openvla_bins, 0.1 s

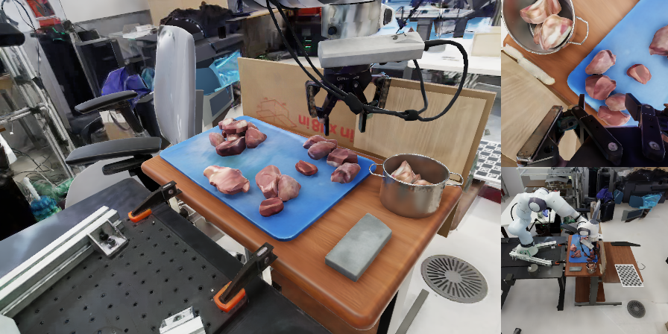R 179 -73 571, 12 84 54, -99 8 9, 62. Camera 358, -11 -84 -54

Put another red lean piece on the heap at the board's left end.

127 130 128 127 128 129 189
